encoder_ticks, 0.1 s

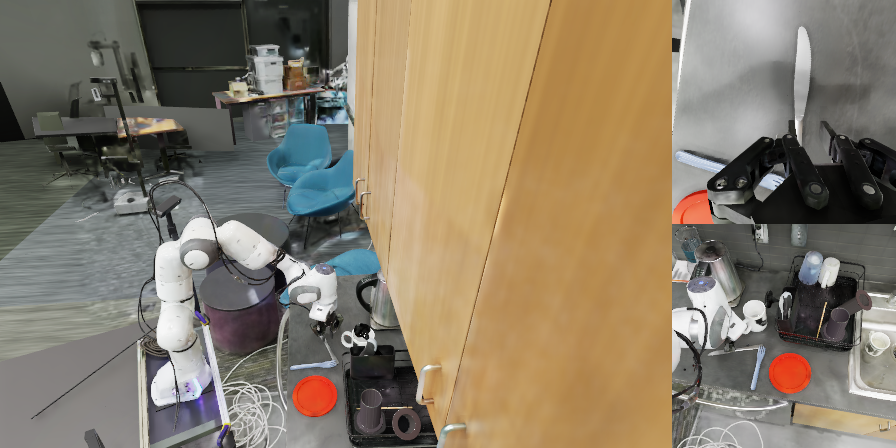R joints -13 9 -2 -132 -1 141 78, 515 -129 40, 0 0 -100, 100 -2 0, 33. Camera 81 -1112 1205, 37 77 -51, 90 -43 0
1905,2145,2031,550,2038,3658,2932,33

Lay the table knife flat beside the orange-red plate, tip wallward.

1904,2142,2031,546,2039,3656,2929,32
